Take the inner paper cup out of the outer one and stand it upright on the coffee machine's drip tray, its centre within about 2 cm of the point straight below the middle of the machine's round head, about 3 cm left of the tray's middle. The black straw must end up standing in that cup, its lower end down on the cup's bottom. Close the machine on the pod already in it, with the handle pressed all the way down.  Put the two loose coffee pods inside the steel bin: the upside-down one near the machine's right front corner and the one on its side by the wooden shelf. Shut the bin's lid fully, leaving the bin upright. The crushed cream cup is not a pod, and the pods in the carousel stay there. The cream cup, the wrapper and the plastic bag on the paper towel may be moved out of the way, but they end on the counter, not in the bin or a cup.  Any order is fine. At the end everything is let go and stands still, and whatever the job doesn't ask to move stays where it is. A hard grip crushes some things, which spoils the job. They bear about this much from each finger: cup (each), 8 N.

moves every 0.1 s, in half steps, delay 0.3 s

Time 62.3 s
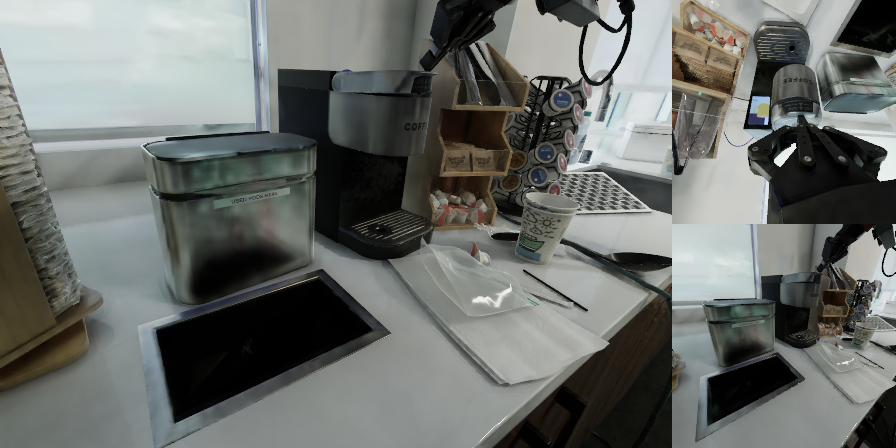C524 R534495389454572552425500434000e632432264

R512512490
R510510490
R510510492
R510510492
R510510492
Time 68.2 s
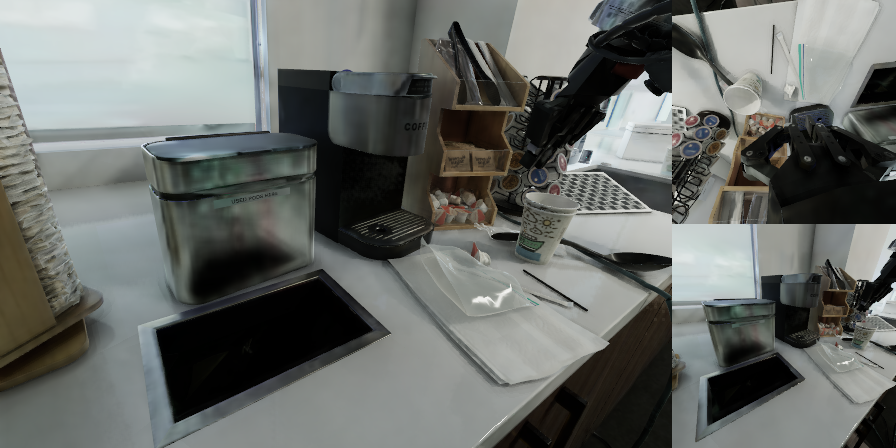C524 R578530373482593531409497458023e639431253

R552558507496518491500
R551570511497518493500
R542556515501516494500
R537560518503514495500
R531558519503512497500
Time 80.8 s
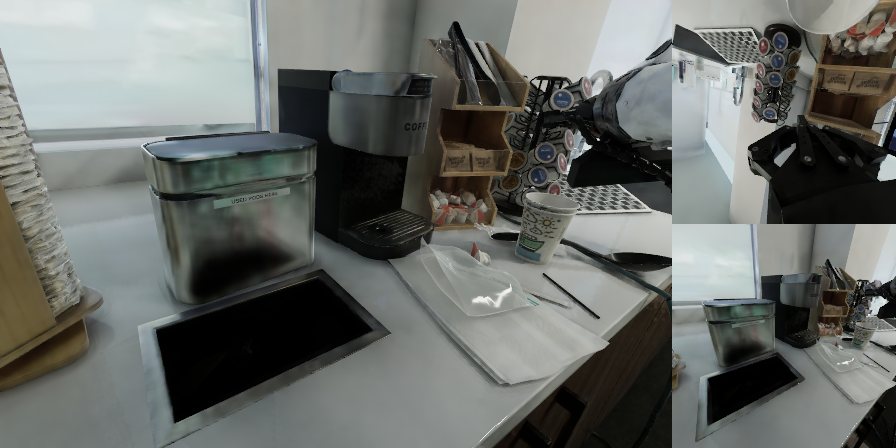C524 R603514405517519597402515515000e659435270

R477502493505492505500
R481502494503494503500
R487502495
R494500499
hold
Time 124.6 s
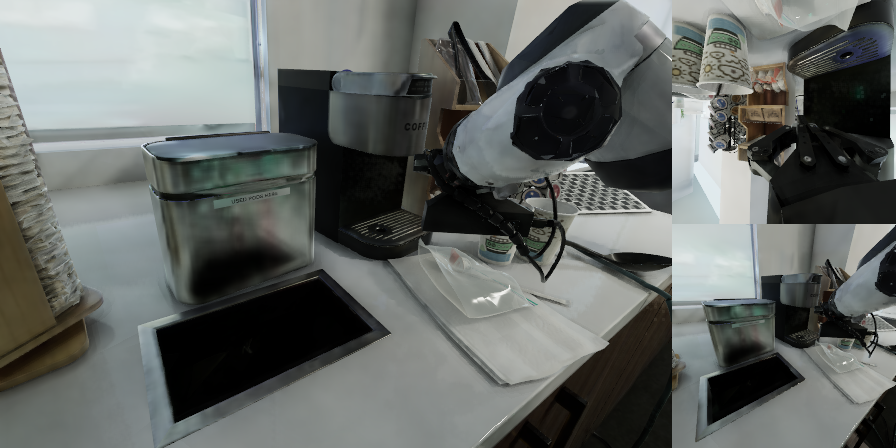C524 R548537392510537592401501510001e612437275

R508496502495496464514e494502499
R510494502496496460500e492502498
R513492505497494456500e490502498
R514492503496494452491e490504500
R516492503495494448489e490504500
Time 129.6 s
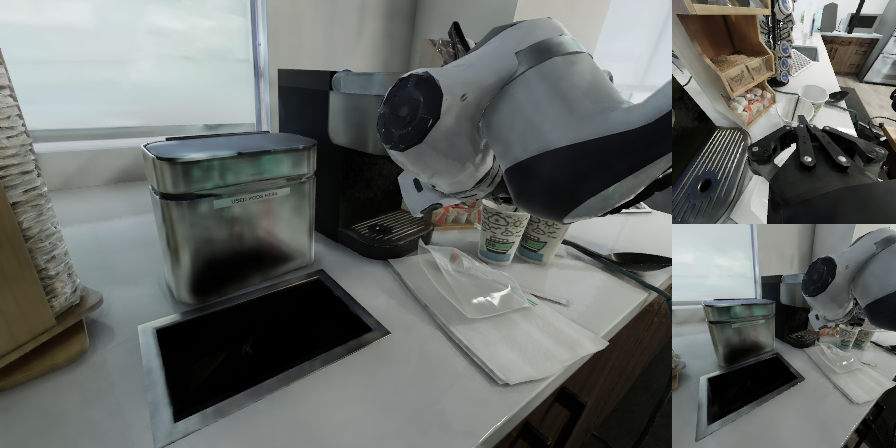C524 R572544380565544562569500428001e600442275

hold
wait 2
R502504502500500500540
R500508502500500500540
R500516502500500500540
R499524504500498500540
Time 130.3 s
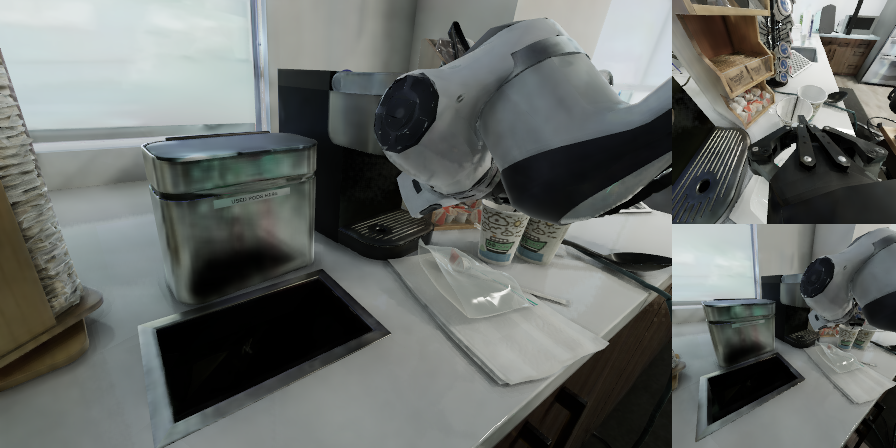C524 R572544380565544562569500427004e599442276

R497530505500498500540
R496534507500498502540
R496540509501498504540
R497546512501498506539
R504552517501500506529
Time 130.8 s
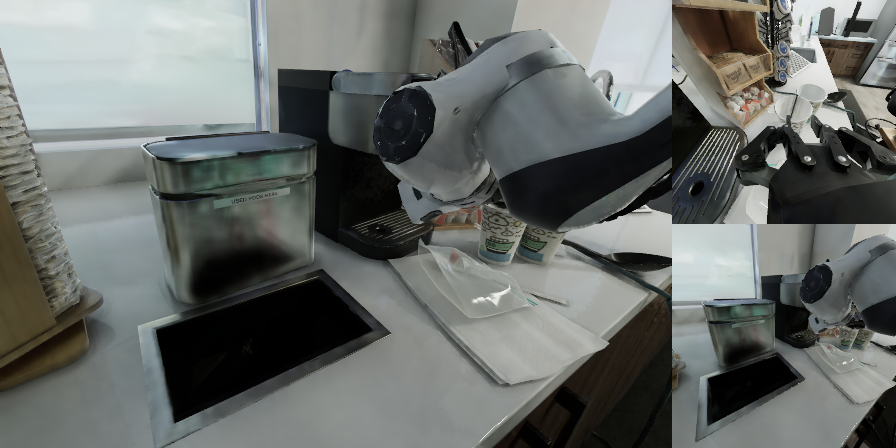C524 R573547380567542561569498427050e598444276

R509556522503500507521
R516560528503500507512
R518560530505500507500
R522556533505498507500
R521550537505498507500
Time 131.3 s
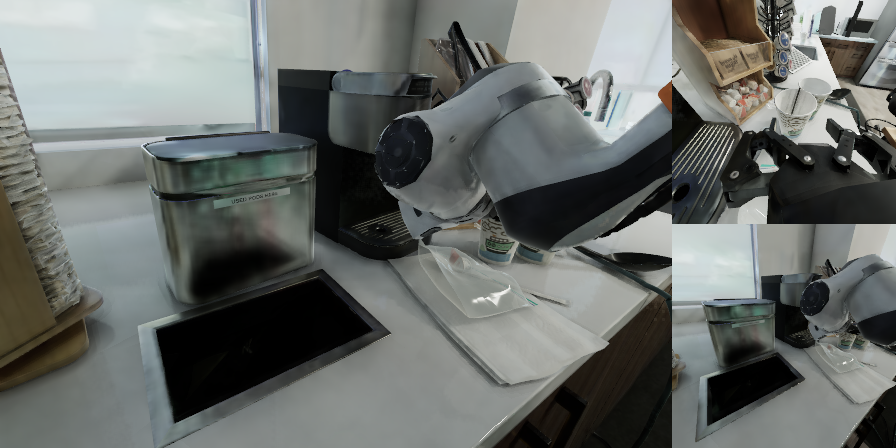C524 R576555383567543560568496427088e593447278

R522542540507496506500
R520532539507496506500
R515522534507494506500
R510518531507494506500
R508514528507494506500
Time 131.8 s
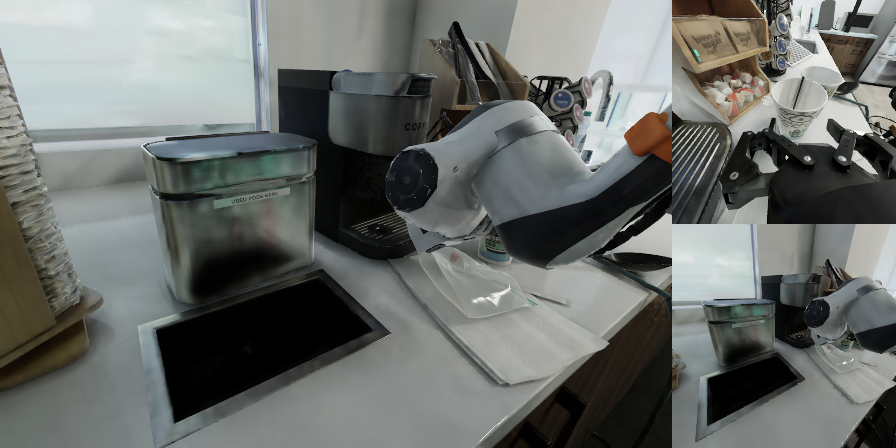C524 R581563387568544559567496426088e590450282

R507514526507494506500
R505512524507494506500
R505512524507494506500
R505510524505494505500
R507510524505494503500
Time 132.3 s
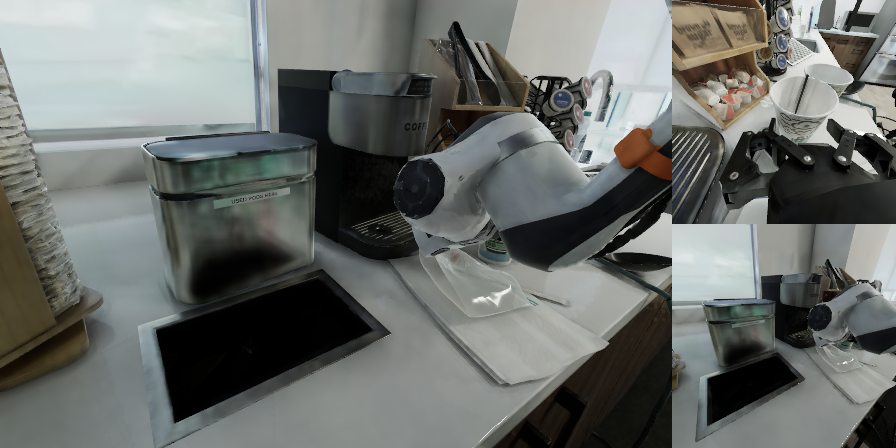C524 R583566390568544559567496426088e589451283

R506510522505494503500
R502508519505494503500
R499506514505494505500
R495504513507494506500
R496502511507494506500
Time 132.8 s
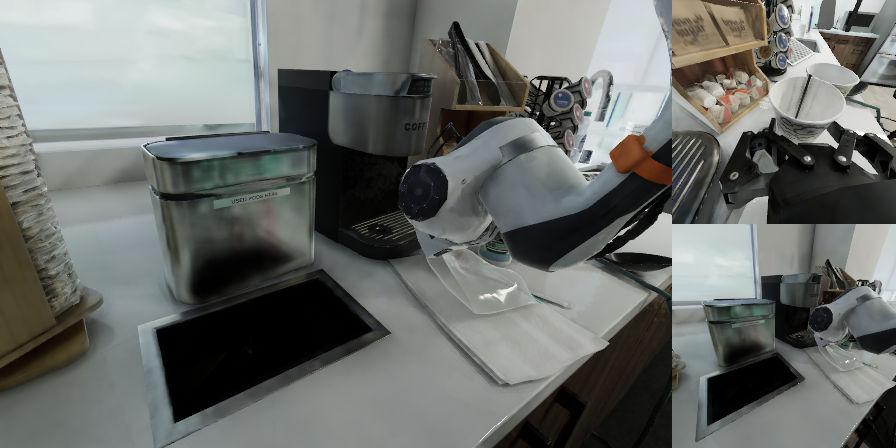C524 R585567392568544559567496426088e589452284

R496502511507494506500
R498502508505496505500
hold
R503502497
R503502495
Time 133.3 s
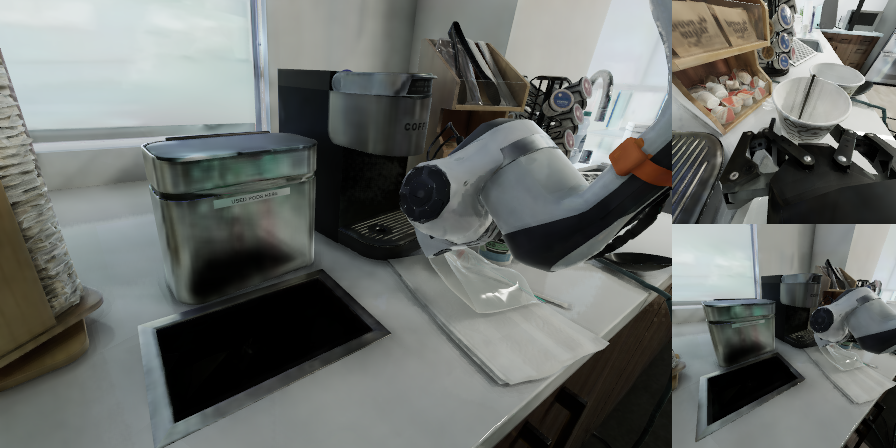C524 R585567394566544561568499427088e588453285

R501502494
R501500494
R501498496
R499496496
R498496498
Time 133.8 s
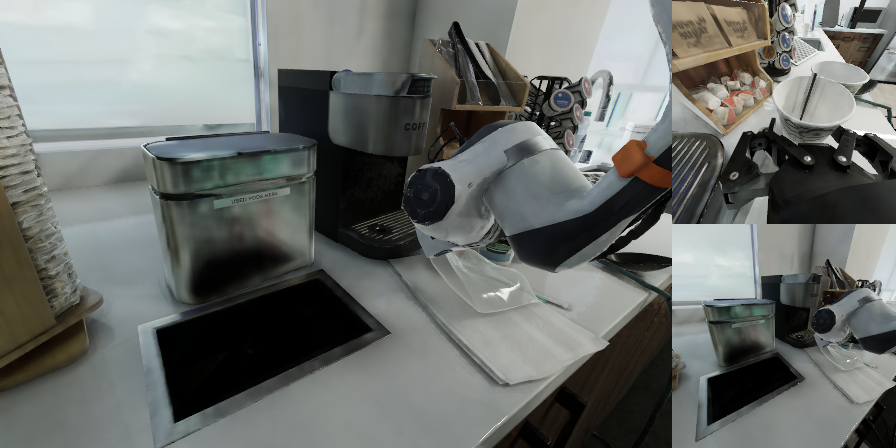C524 R585568394565544562569500427088e588453285

R500496498
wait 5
R500498498498500500493
R500498498498500500493
R500500498498500500495
hold
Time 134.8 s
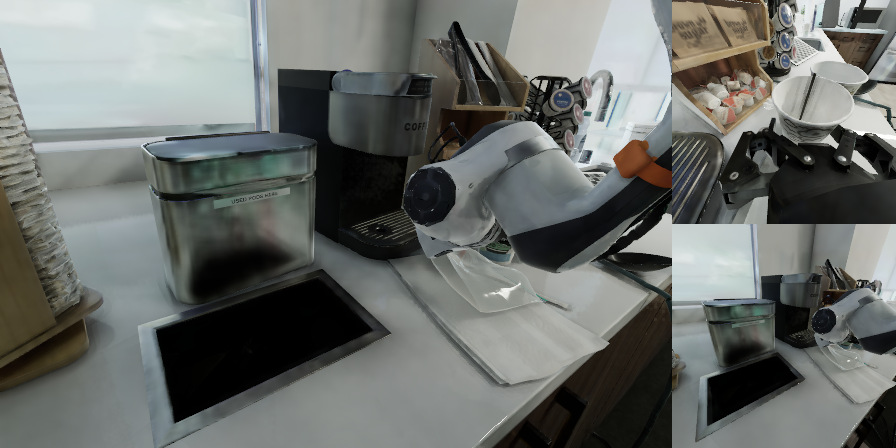C524 R585567394565544562569500427087e588453285

hold
hold
hold
hold
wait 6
R498496500
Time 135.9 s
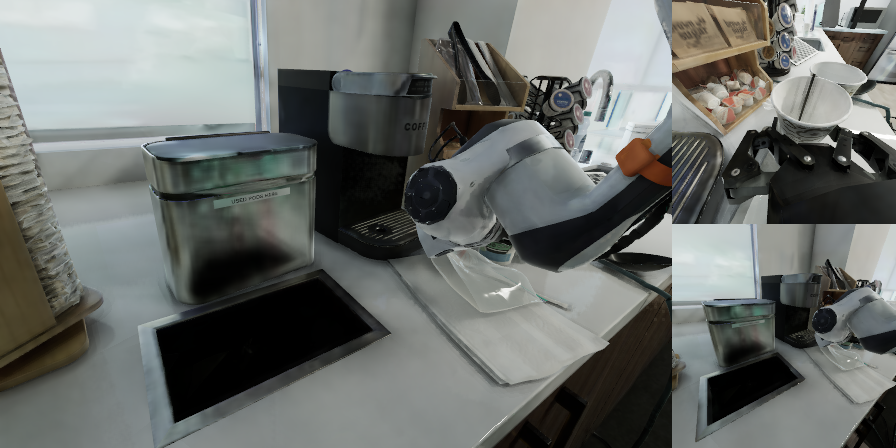C524 R585567393565544562569500428081e589452284

R500490500
R500482500
R500476500
R502472500
R504472499
R507472497
R507474497
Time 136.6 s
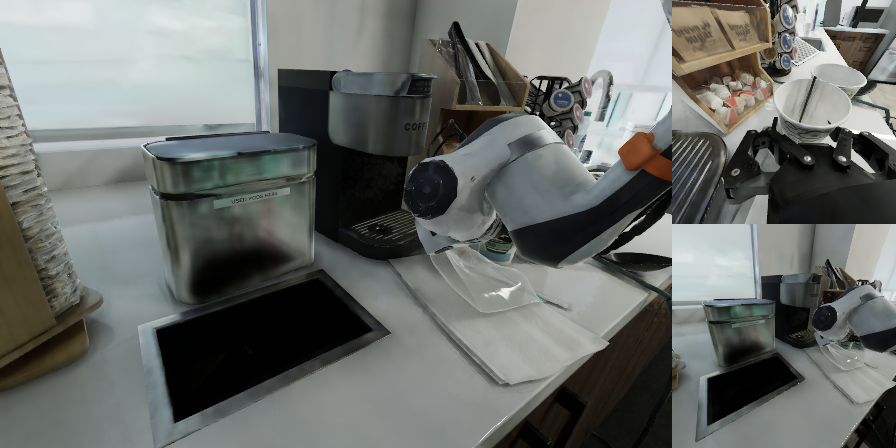C524 R584565394564545562570500428081e590451284

R509474496
R509474496
R507474495
R507474495
R505470497
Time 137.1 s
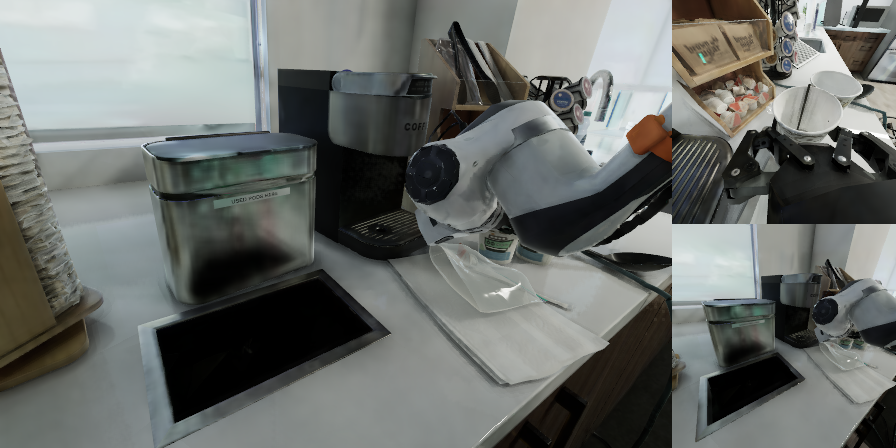C524 R584562394564545562569500428081e592449284

R503468497
R501462496
R499460496
R497456495
R495452495
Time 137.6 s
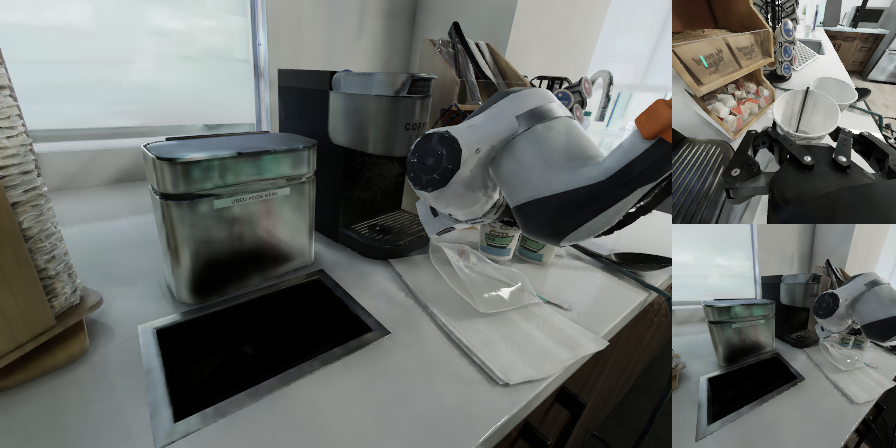C524 R583558394564545562569500428081e595447283

R495450495
R495450497
R497462497
R500474498
R502484498
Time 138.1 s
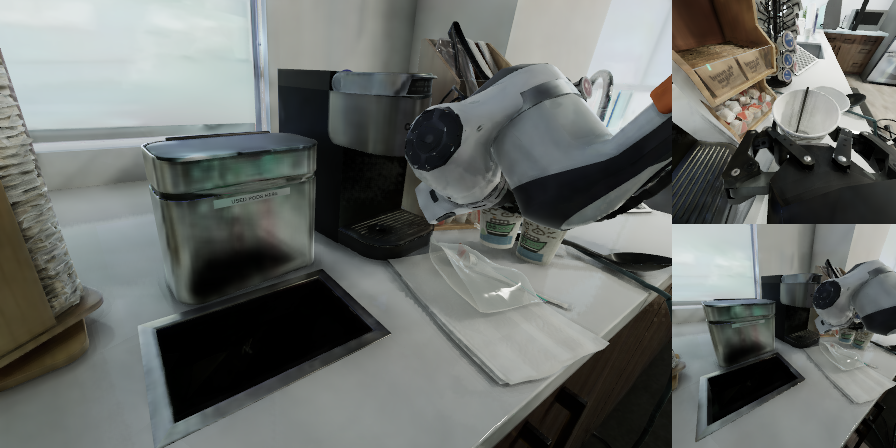C524 R582551393564545562570500428081e598445281

R504490499
R504492499
R502492498
R502494500
hold
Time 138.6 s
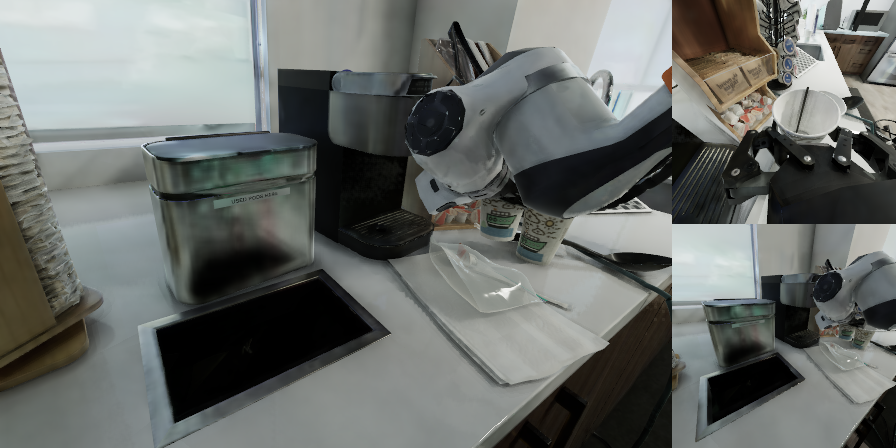C524 R582548393564545562570500428081e599444281

hold
hold
R497500503
R497500503
R497502503
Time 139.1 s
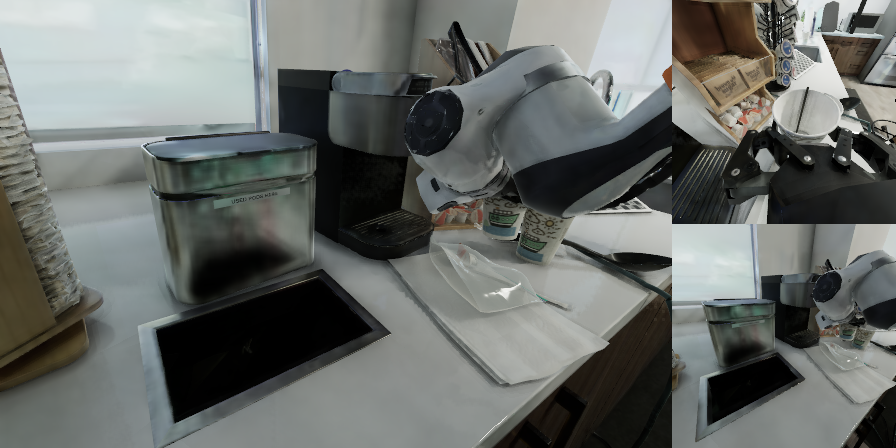C524 R582548393565544562569500427081e599444280

R497502503
R498504502
R500504502
hold
hold
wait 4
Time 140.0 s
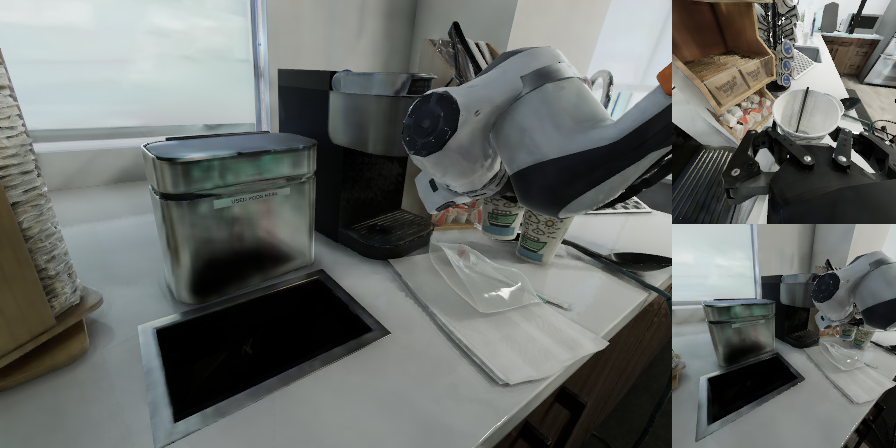C524 R582548393565544562569499427081e598444280

R494498501500494500500
R487498503500488500500
R472498506500478500500
R461498510500468500500
R455498511500462502500
R456500507500458502500
R456500503497458503500
R457500499497458503500
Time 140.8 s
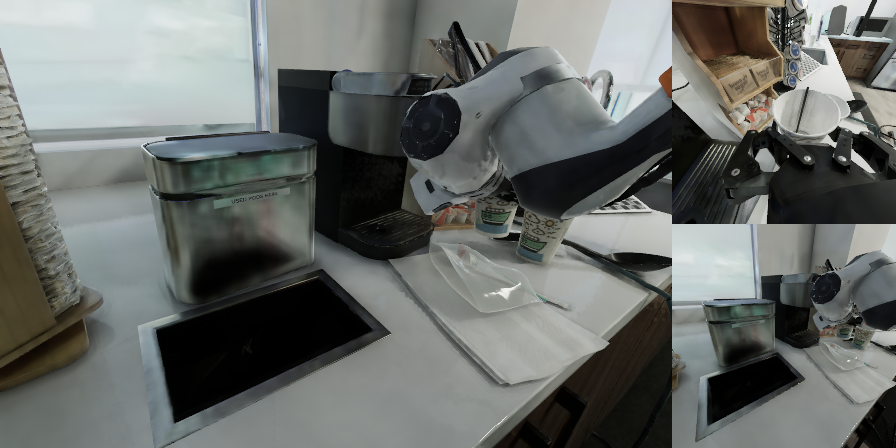C524 R577547395560542568575499434081e598444280

R453498498497456505500
R447498497497456505500
R448500493497456505500
R449502489496458507500
R448504487496458507500
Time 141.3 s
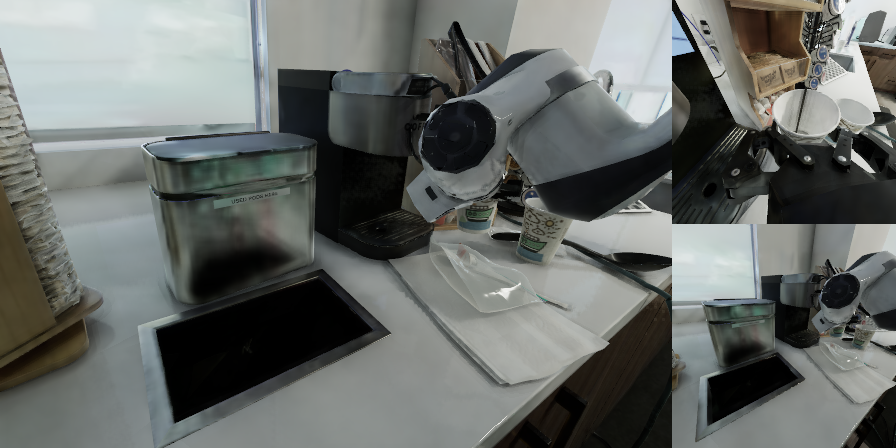C524 R568547398543542580589497454081e601443279

R446504486496458507500
R444504484496458507500
R442506484496460507500
R441508481496460507500
R439508481494462507500
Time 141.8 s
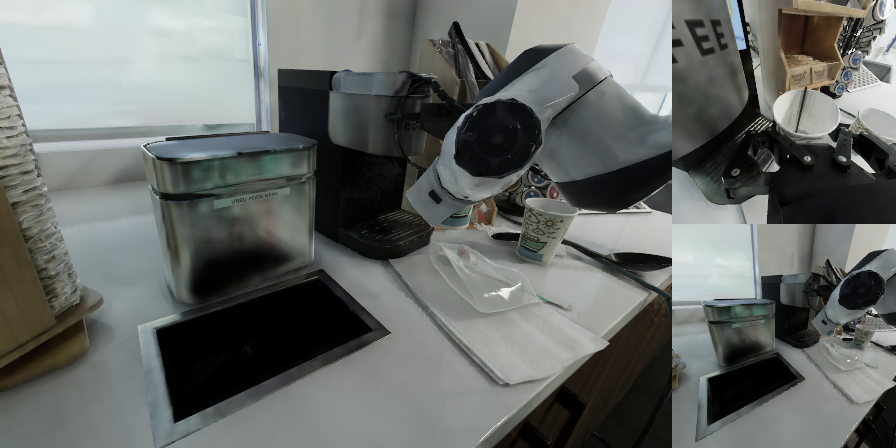C524 R555546400521541589598497479081e603442279

R441508481494464507500
R444506484494468507500
R452506488494472507500
R468506489494480507500
R473510492494482507500
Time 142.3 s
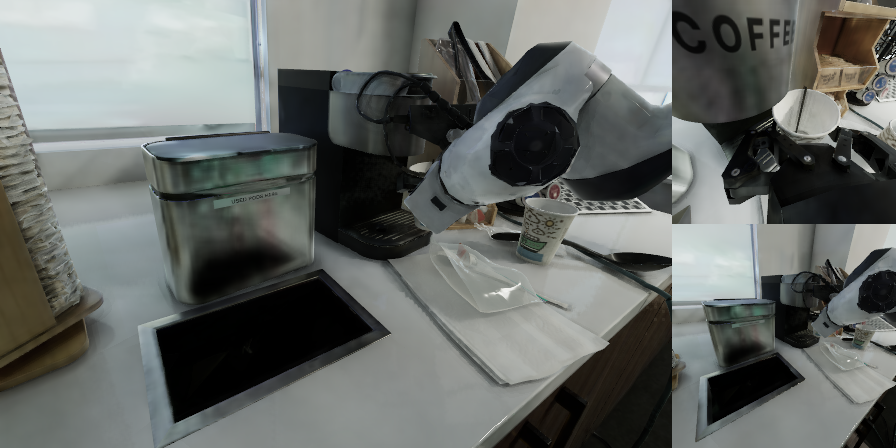C524 R545547399504542591600496497081e603442279

R477512493494484507500
R477512493494484507500
R477514493495484505500
R475514493495484505500
R475516493495484505500
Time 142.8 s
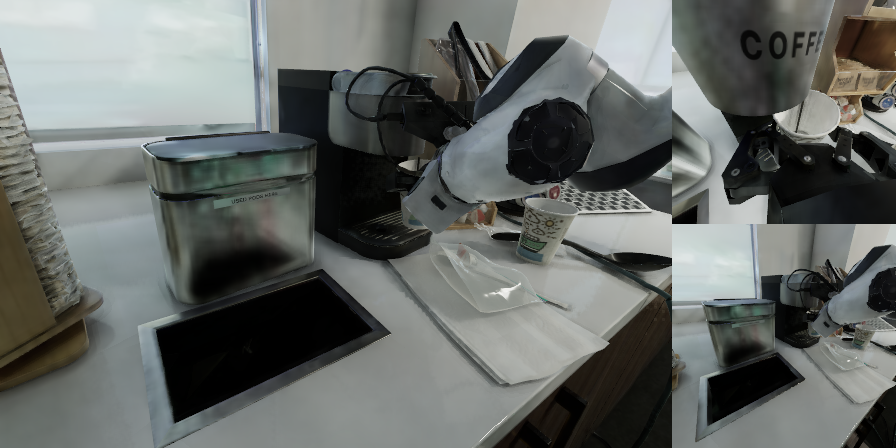C524 R539546398495542591600497507081e603442279

R479518493493486505500
R485518493493490505500
R491518494493492505500
R493518492493492505500
R493518492493492505500
